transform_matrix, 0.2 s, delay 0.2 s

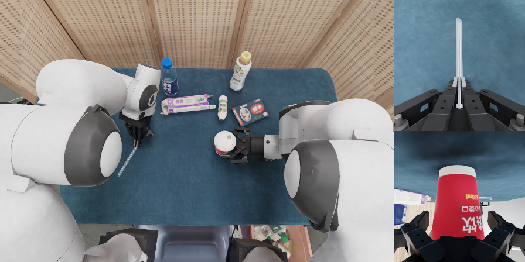R 423 -86 67, 7 94 -34, -100 7 0, 85. L 416 267 23, -59 21 -78, 36 93 -1, 3. Camera 151 5 864, 37 2 -93, 9 -100 1
right matrix: -0.028 -0.997 0.067 0.423 -0.343 0.073 0.936 -0.086 -0.939 0.003 -0.345 0.067; gripper: 0.085
left matrix: -0.727 0.359 -0.585 0.416 0.289 0.933 0.213 0.267 0.623 -0.014 -0.782 0.023; gripper: 0.003

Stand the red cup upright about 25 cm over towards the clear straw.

right matrix: -0.032 -0.997 0.075 0.425 -0.340 0.081 0.937 -0.084 -0.940 0.004 -0.341 0.068
left matrix: -0.727 0.359 -0.585 0.416 0.289 0.933 0.213 0.267 0.623 -0.014 -0.782 0.022; gripper: 0.000
